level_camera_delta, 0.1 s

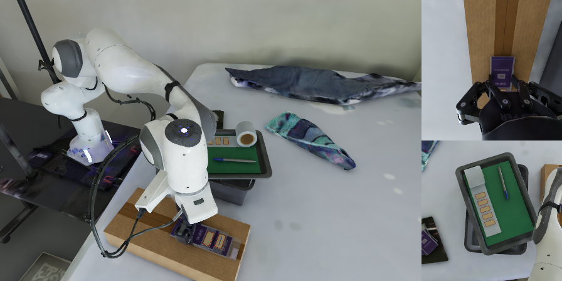R -45 619 361, 0 100 0, 35 0 94, 56. Camera 714, 0 64 77, 100 0 0

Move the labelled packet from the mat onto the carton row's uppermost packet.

R500500500500500500492
